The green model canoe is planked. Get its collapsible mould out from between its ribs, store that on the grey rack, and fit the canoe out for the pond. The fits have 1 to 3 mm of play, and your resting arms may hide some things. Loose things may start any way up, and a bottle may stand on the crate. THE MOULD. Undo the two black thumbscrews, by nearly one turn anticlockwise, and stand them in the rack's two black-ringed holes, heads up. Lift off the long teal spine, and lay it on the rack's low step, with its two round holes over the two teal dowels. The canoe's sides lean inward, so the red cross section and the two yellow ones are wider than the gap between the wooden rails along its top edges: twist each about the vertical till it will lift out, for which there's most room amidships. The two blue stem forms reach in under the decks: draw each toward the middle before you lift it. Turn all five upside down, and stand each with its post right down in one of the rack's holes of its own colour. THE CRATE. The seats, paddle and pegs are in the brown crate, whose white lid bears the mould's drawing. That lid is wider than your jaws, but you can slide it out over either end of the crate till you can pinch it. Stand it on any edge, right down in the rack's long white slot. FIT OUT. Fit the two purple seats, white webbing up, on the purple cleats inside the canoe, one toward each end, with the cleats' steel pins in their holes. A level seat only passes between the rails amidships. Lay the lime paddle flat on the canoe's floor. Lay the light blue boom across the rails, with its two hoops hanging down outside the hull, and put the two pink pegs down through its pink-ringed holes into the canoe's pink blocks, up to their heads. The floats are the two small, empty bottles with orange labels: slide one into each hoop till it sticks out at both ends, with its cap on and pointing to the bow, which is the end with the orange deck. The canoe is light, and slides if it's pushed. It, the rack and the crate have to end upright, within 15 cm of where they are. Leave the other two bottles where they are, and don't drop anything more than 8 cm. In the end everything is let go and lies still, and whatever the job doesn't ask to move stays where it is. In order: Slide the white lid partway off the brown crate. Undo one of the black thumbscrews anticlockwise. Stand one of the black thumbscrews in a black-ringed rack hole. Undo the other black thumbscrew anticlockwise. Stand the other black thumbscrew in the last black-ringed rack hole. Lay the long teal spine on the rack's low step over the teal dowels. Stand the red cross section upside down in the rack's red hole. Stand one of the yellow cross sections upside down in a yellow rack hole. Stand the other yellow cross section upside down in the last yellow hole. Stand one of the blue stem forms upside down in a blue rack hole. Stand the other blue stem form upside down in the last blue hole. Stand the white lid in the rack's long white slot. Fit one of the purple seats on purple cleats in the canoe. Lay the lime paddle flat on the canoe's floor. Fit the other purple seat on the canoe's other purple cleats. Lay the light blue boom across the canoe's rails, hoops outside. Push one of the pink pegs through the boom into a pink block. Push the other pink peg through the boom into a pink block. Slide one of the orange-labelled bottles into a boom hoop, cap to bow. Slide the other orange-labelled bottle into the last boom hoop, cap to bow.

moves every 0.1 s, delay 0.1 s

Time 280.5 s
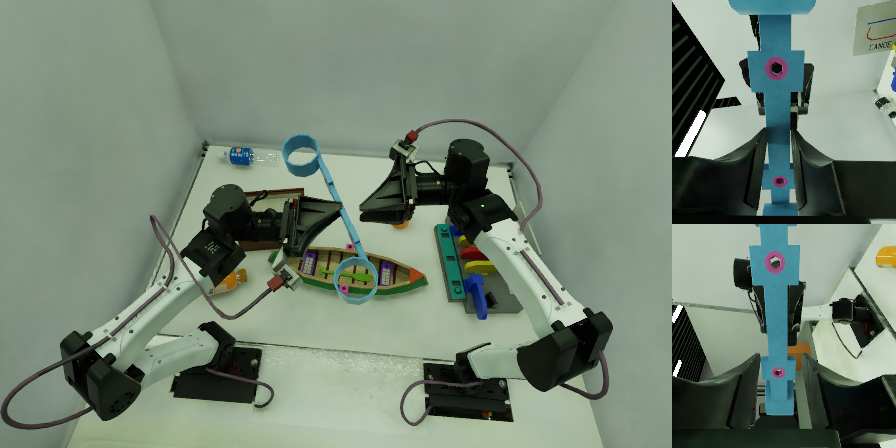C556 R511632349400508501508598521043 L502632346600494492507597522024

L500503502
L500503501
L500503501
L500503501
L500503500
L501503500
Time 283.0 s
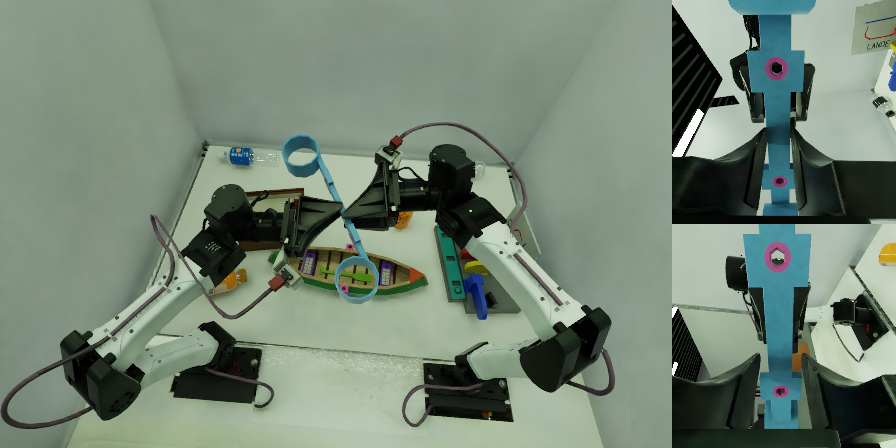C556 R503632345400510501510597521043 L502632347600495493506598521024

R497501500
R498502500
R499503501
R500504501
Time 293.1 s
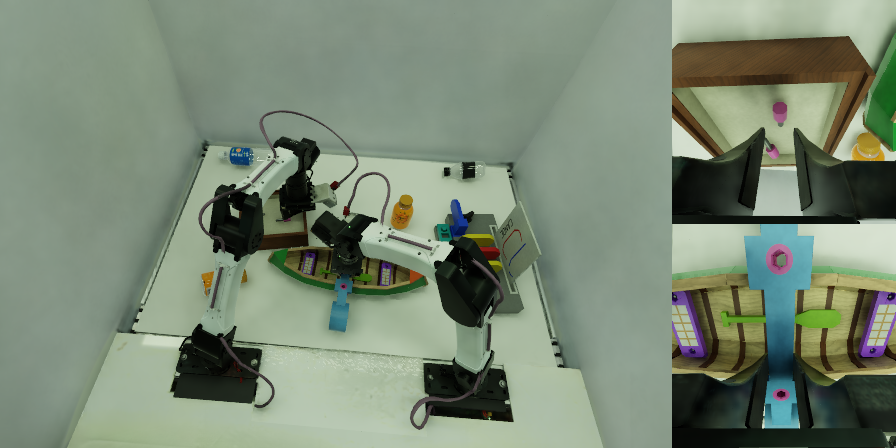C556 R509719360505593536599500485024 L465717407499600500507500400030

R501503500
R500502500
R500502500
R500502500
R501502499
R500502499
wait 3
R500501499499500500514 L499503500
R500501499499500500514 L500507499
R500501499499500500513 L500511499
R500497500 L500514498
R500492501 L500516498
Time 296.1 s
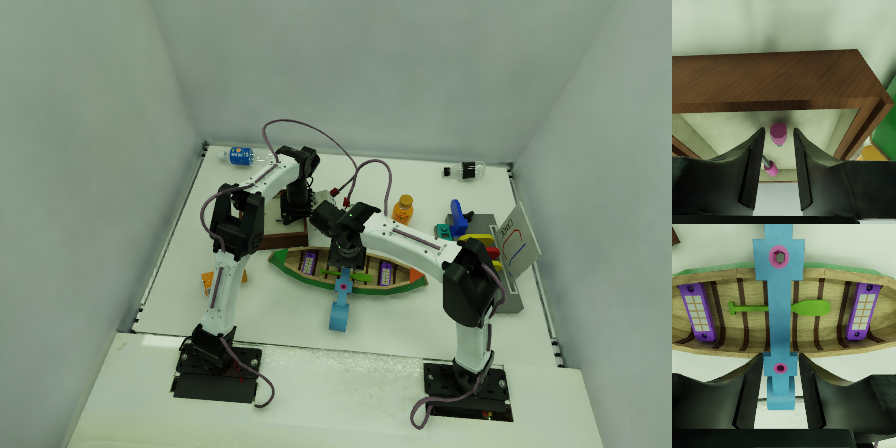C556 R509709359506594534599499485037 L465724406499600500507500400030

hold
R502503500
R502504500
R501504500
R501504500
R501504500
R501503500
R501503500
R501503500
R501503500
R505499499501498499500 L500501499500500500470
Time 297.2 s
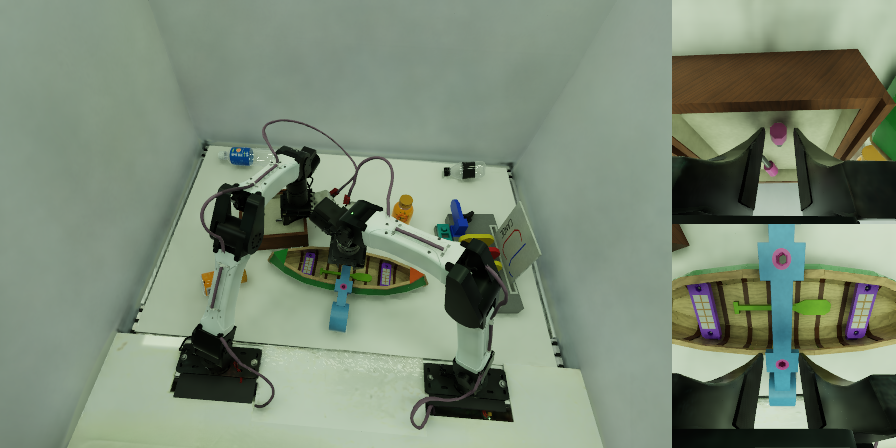C556 R508707360505594535599500485037 L465724406499600500507500400030

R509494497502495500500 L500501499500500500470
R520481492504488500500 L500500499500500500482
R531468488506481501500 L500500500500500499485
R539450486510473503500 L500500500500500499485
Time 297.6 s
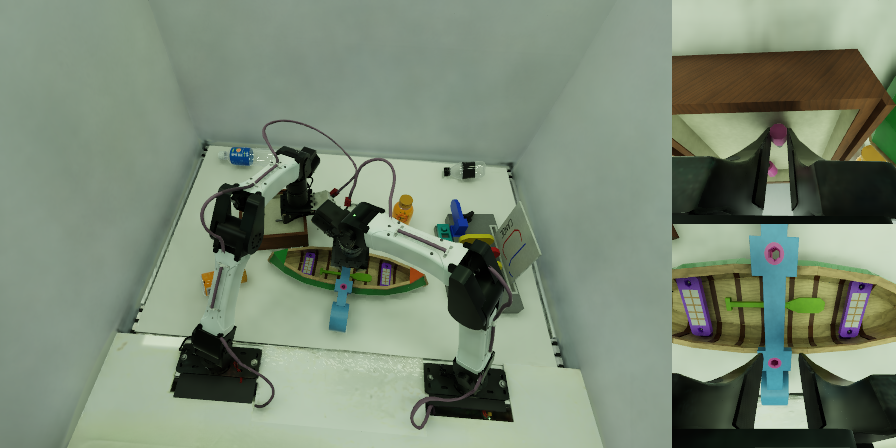C556 R512707358505594535599498490037 L465724406499600499508500400015

R543440486512468505500 L500500500500501499485
R546441485512465505500
R545445483511463503500
R542454482509463501500
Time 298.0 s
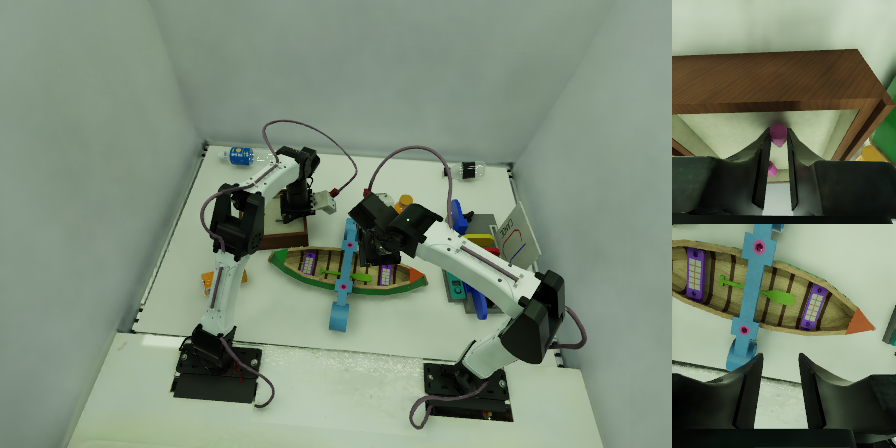C556 R526687353490588547599503515037 L465724406499600500508500400015

R539460480507463499500
R532471481504467497500 L500495500
R525476482503470497500 L500489500
R514482487502476499500 L500482500
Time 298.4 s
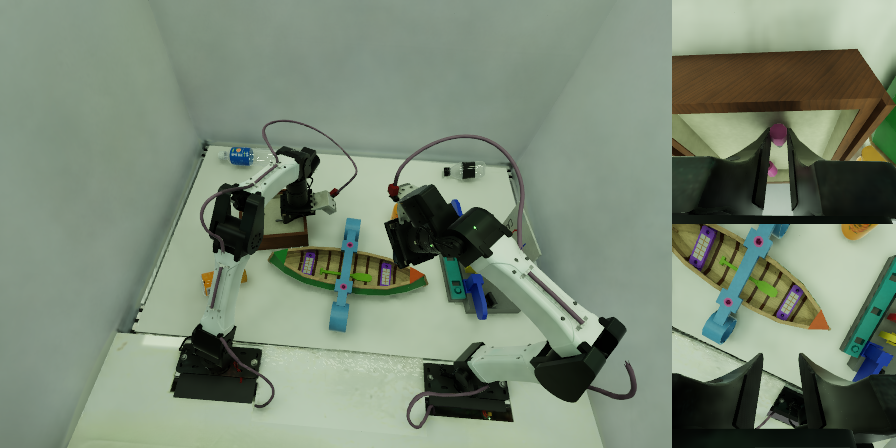C556 R540673348476584549590500544037 L465724406499600500508500400015

R507483491502481501500 L501475501
R500487495502486502500 L501462496
R496490497502490503500 L501452493
R494492499502493504500 L501448481
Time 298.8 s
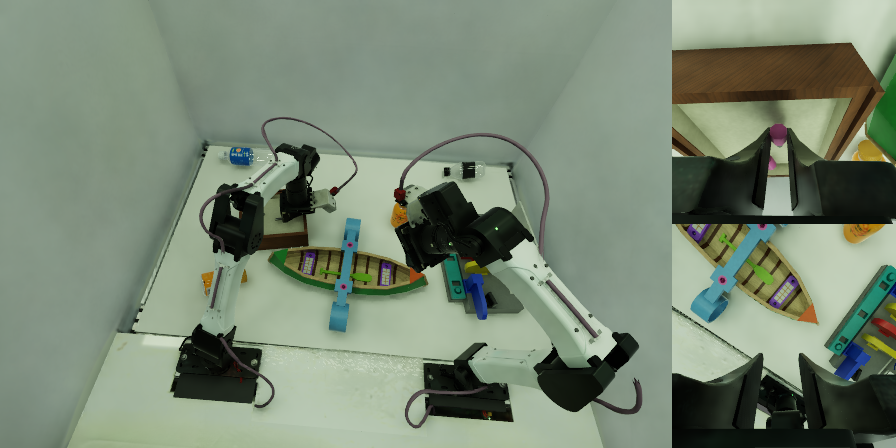C556 R544671346473584546584498554037 L465721405499600498508498400015

R494493500502495504500 L503443471502501497490
R494493501502496504500 L521445470503502483490
R494493501502497504500 L539455469502504470490
R495493501502497504500 L554468472500505459490
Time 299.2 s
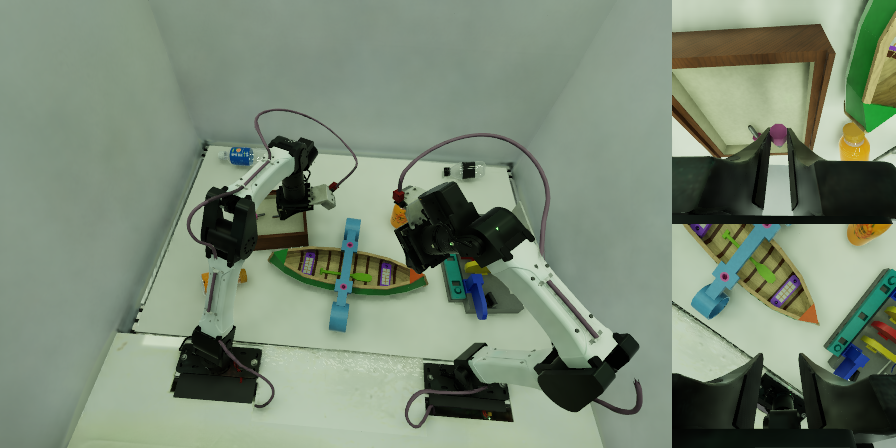C556 R543670345471584545582498557037 L466710399504600498506498400015

R495493502502498504500 L563477478500507453490
R496494503502499503500 L569478484502508448490
R497496503 L571475489504508446490
R497499503 L573469492505508444490
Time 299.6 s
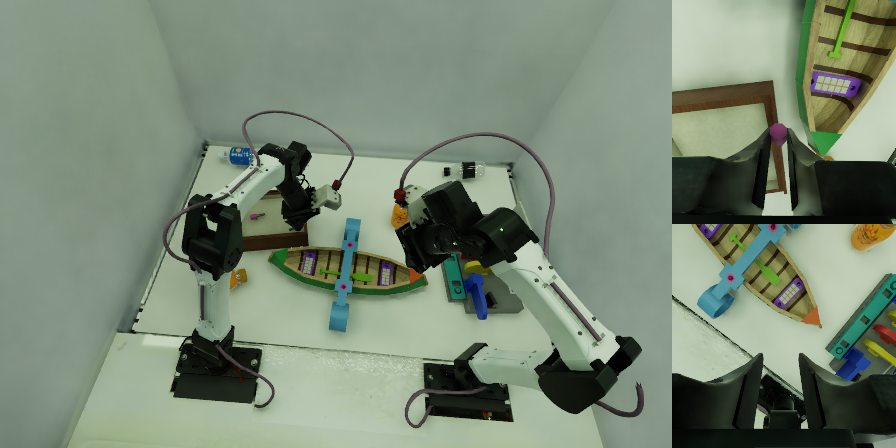C556 R543669345468583545581500559037 L479708388540591491501490401015

R498500503 L573464495506508442490
R499501502 L573460496506507441490
L572458495506507441490
L566459497506506445490
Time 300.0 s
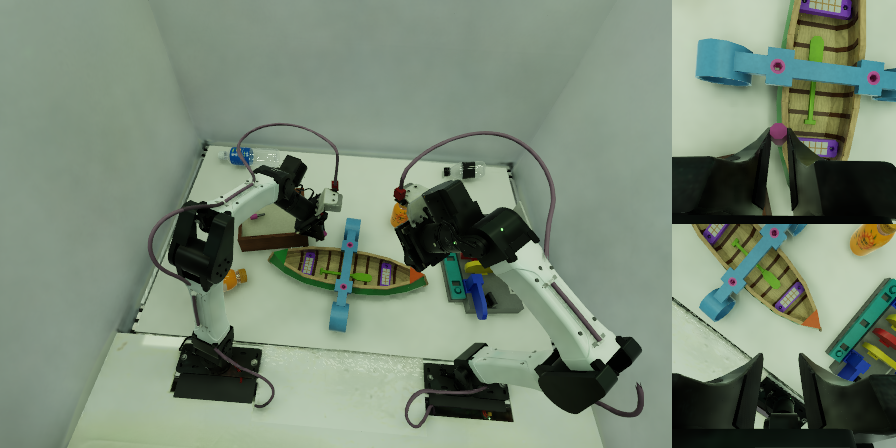C556 R542668346467582546581500559037 L498708381580558487493488401015

L561459499508507449490
R501502500 L548468503509507461490
R501502500 L535477504510507471490
L524484505509506480490
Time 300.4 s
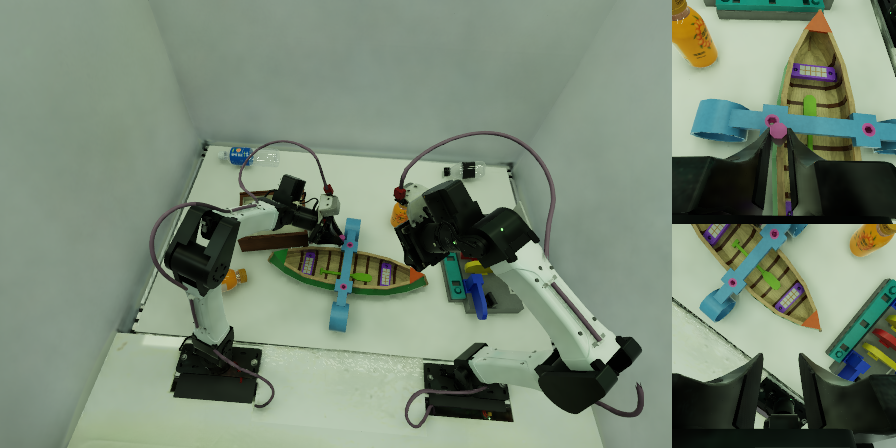C556 R542668346467582546581500559037 L510707379595528487489493401015

L516490506507505488490
R501502500 L512488505506504492490
L509488503504503494490
L508489501503503495490
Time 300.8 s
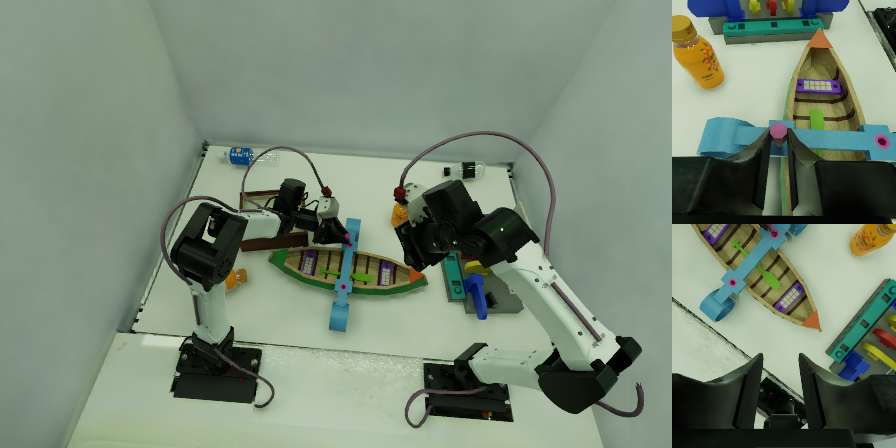C556 R542668346467582546581500559037 L512707380597521487488497401015

L507491499502503496490
L507492499501503497490
L506492499501503497490
L506493499501503498490
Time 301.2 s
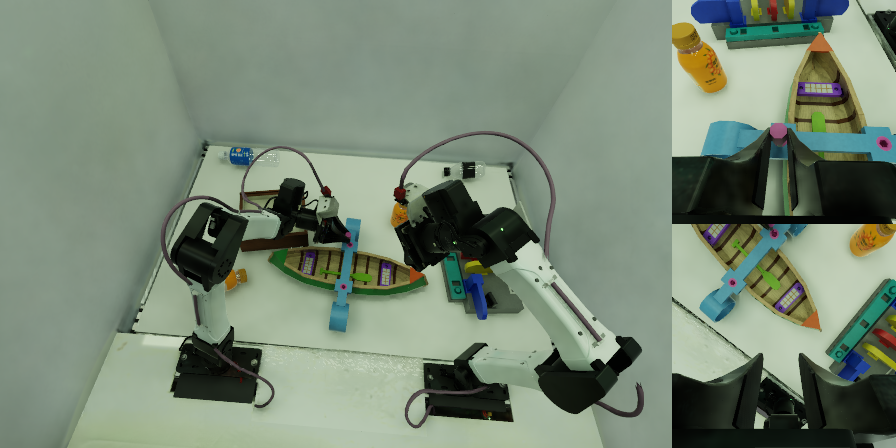C556 R542668346467582546581500559037 L512706380597519487487498401015

L505493500501502498490
L504494502
L503494504
L502495505
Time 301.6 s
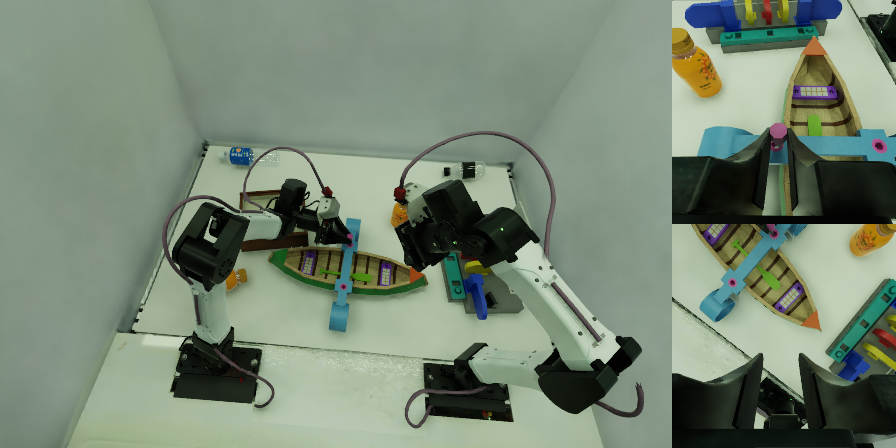C556 R542668346467582546581500559037 L513706379597518485485498401015

L501496504
L500497502
hold
hold
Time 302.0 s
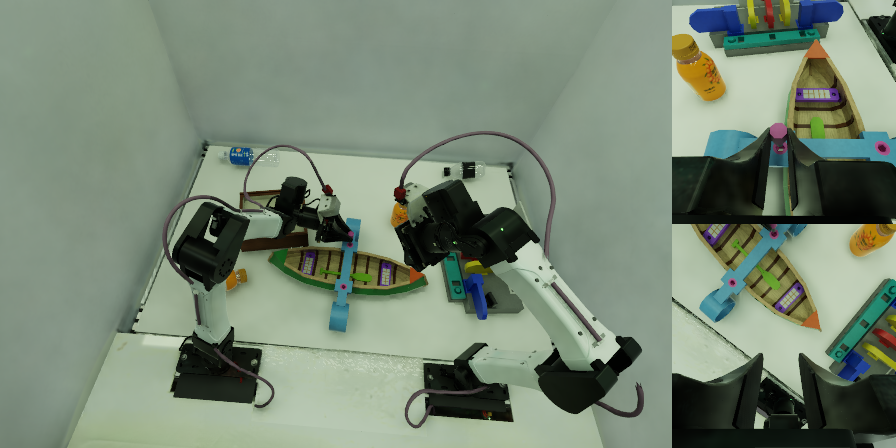C556 R542668346467582546581500559037 L514705380597518485485499401015

hold
L499502500
L499503500
L499505499
L499506499
L499507499
L498508499
L498509498
L498508498
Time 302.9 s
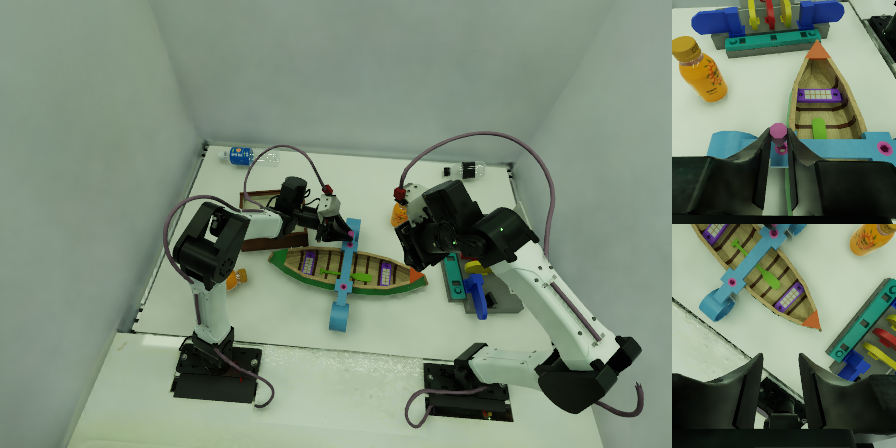C556 R542669346467582546581500559037 L514705380597517485485500401015

L498508498
L498508498
L498508497
L498507497
L498506497
L498505497
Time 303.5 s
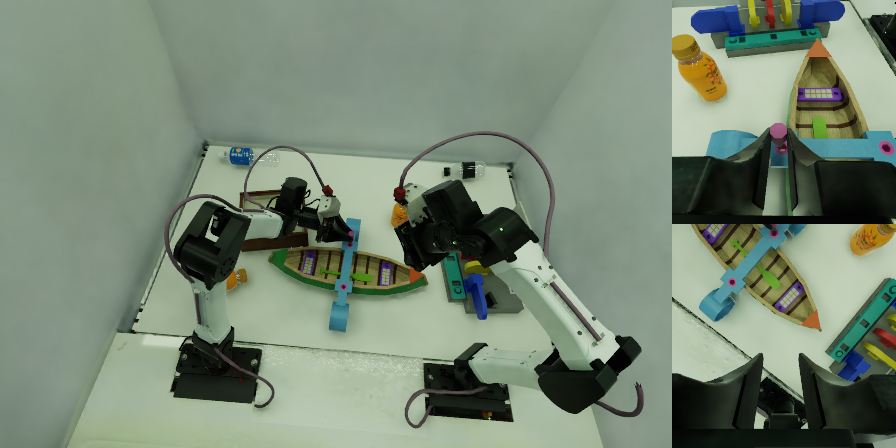C556 R542669346467582546581500559037 L514706380597517485485500401015

L499504498
L499502500
hold
hold
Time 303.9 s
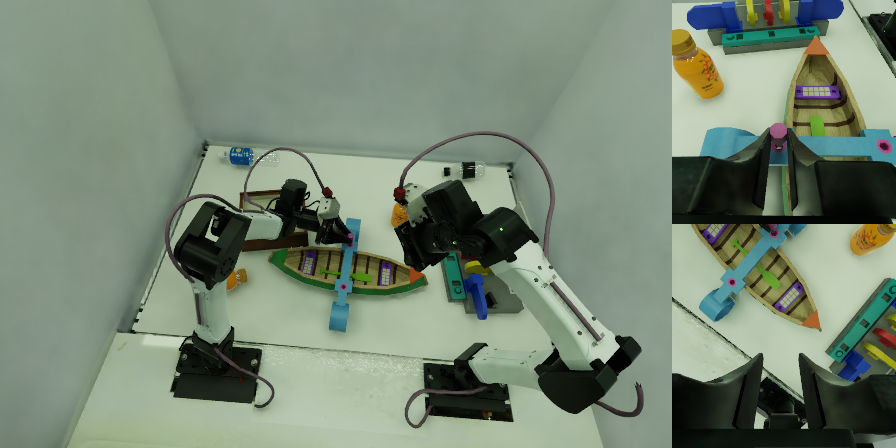C556 R542669346467582546581500559037 L513707380597518485485499401015

hold
L499501501
L499502502
L499503502
L499502501
L499501502
L499500502
L499501502
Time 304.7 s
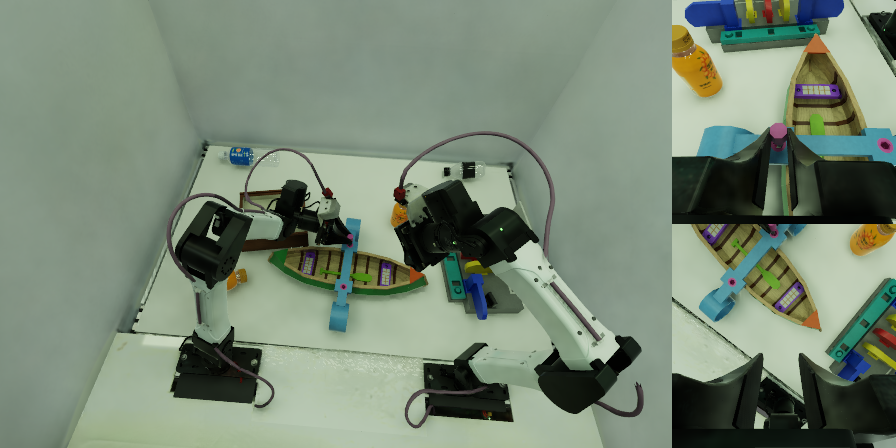C556 R542669346467582546581500559037 L513708380597518485485498401015

L499502502
L499503501
L499503501
L499504501
L499503501
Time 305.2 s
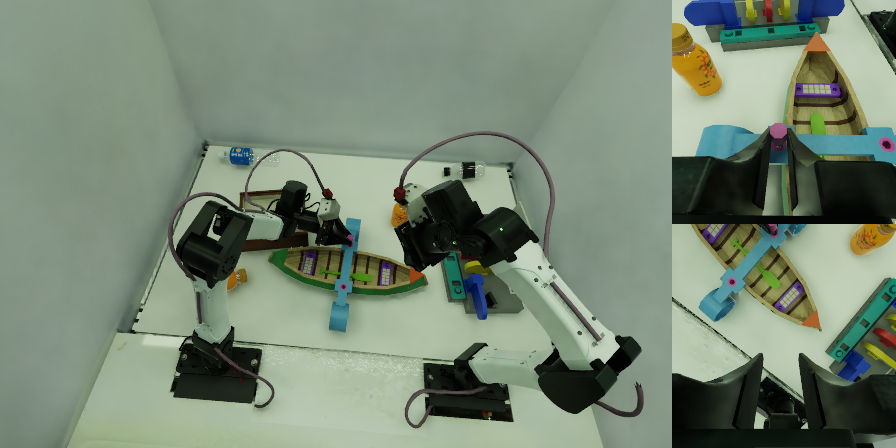C556 R542669346467582546581500559037 L514708380597518485485498401015

L499503501
L499502501
L499501501
hold
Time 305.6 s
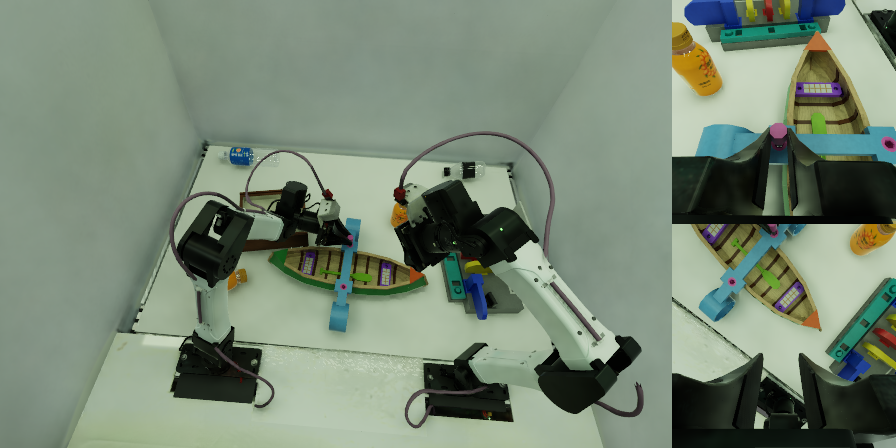C556 R542669346467582546581500559037 L514709380597518485485499401015

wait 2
L499501500
L500502500
L500503499
L500503500
L500503500
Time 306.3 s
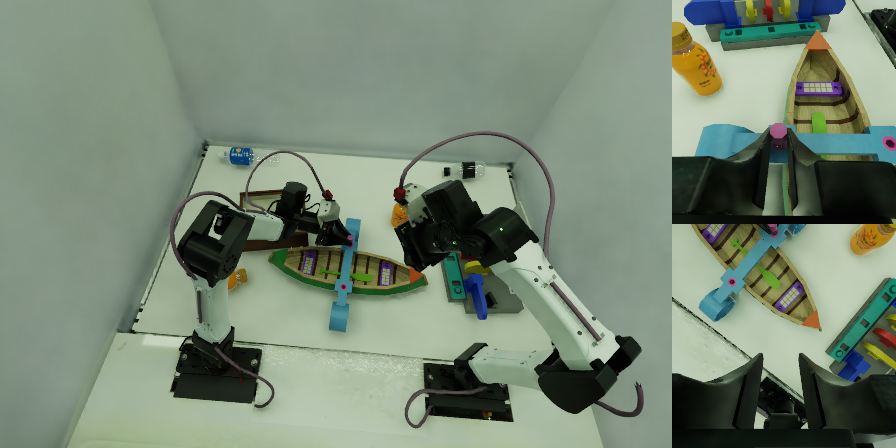C556 R542669346467582546581500559037 L514709380597518485485499401015

L500502500
L500503500
L500503500
L500504500
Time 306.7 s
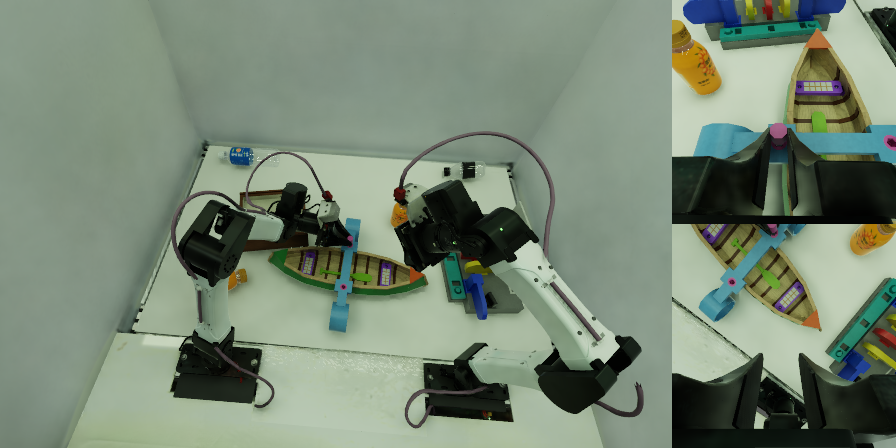C556 R542669346467582546581500559037 L514710380597518485485499401015

L500504500
L500504500
L500505500
L500506500
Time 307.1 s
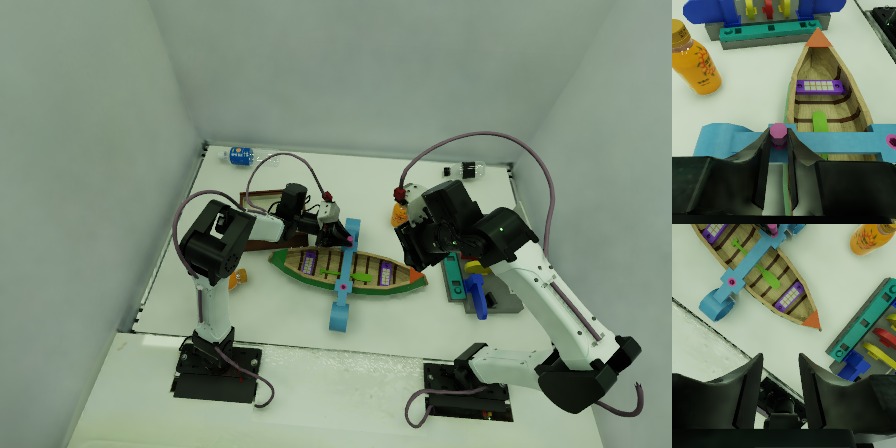C556 R542669346467582546581500559037 L514711380597517485484500401015

L499507500
L499506500
L499505500
L499505499
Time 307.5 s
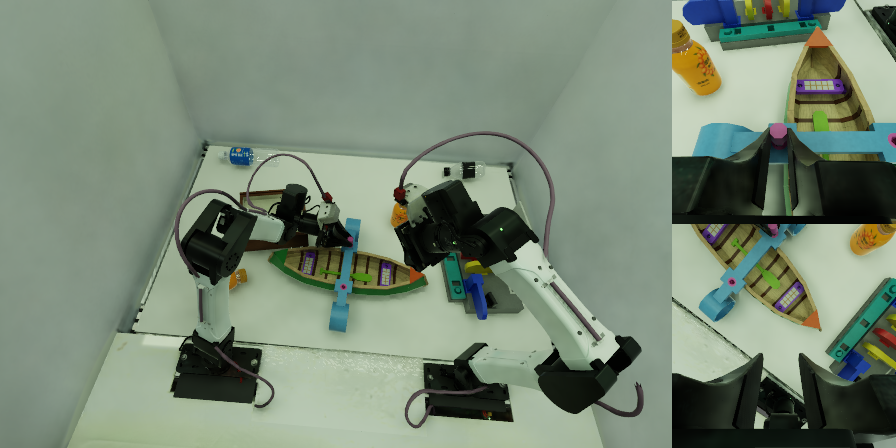C556 R542669346467582546581500559037 L514711380597517484484501401015

L499505499
L499505500
L499505500
L499504500
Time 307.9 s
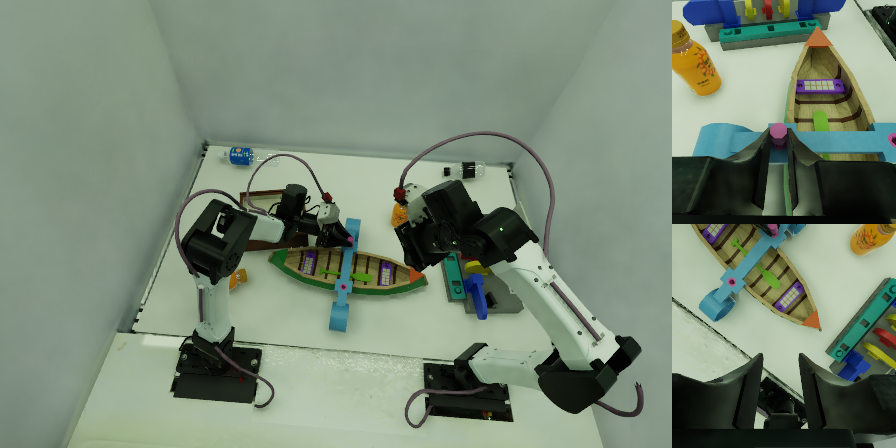C556 R542669346467582546581500559037 L514711380597517484484501401015

L499504499
L500504499
L500504499
L499504500
L499504500
L499504500
L499504499
L499504500
L499503500
hold
L501495500
L501495500
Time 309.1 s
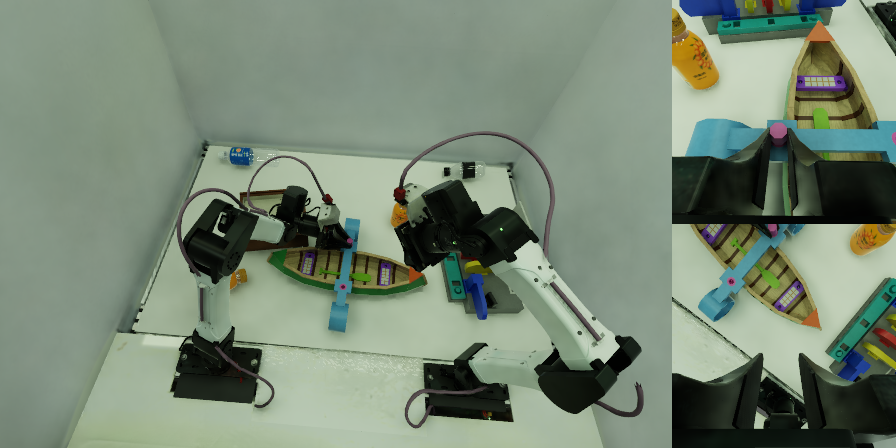C556 R542669346467582546581500559037 L513713380597518485485499401015

L500495500501501499515
L500495500501501499515
L500496500501501499514
L501496502
L501496502
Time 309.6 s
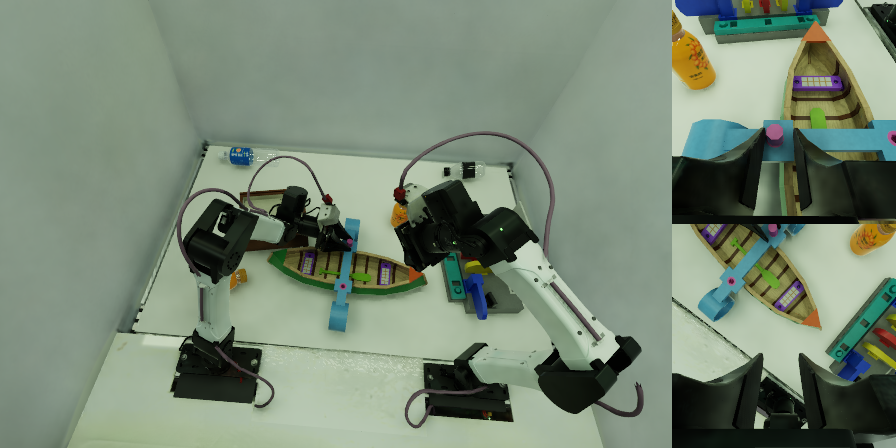C556 R542669346467583546581500559037 L513713379597518484484498401029

L501496502
L501496502
L495495503
L488494504
L476492505501499500500
L464490508
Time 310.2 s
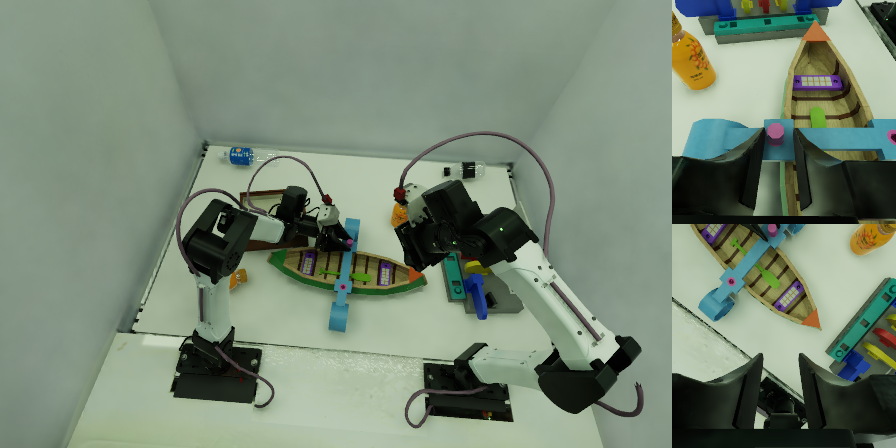C556 R542669346467583546581500559037 L511713380597519485485499401029

L458485508488493504500
L458480507478489507500
L463474507465482510500
L465471511457476513500
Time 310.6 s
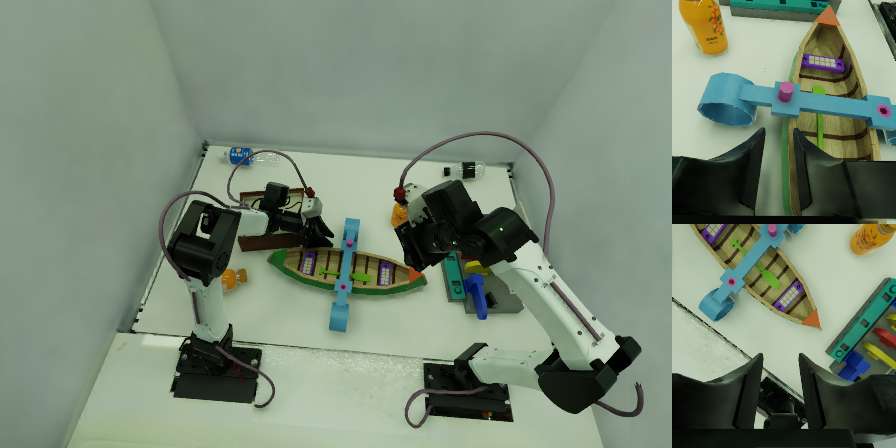C556 R542669346467583546581500559037 L499713383597524492496485401029

L465475512449470514500
L463480511444466515500
L462485510442462513500
L462485510442459512500
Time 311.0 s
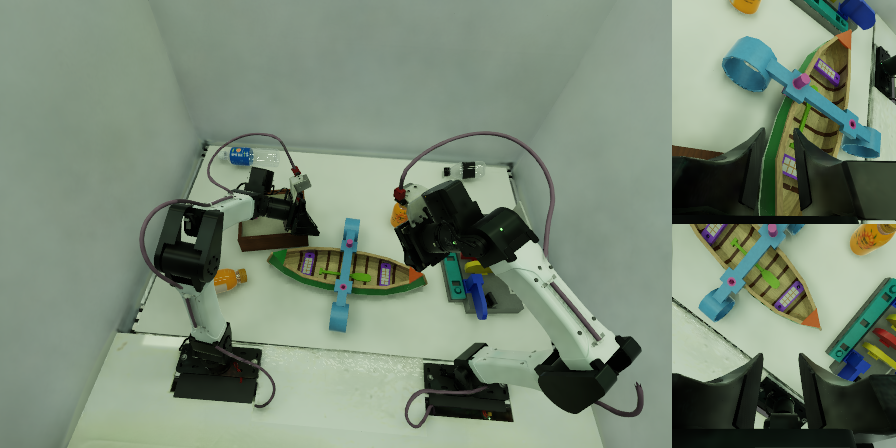C556 R542669346467583546581500559037 L486707389591541507532442425029

L462485511444456511500
L463483513447454510500
L463484515449452509500
L462486515451450508500
